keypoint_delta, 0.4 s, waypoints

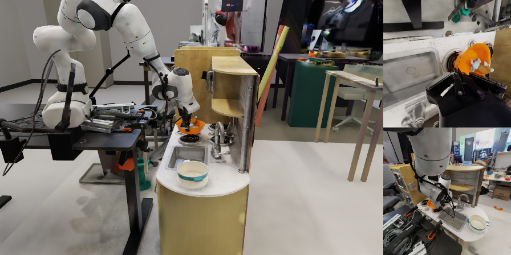R -20 478 1247, 7 92 39, 19 -39 90, 4. Camera 564, 0 35 94, 100 0 0

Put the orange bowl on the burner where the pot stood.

R502512466501498507498501499
